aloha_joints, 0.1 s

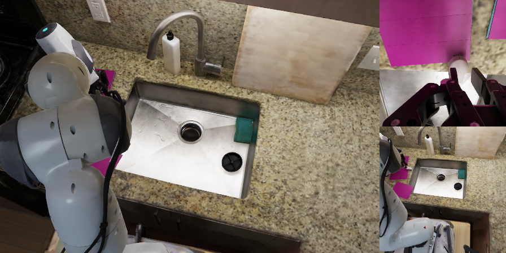R joints 16 25 10 -107 -22 124 132, 568 209 61, 0 -26 -97, 100 -4 1, 21. Camera -3 -165 1023, 46 5 -89, 12 -99 0
[0.275, 0.441, 0.170, -1.874, -0.388, 2.169, 2.305, 0.27]

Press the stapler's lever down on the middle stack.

[0.256, 0.432, 0.181, -1.893, -0.354, 2.187, 2.276, 0.14]
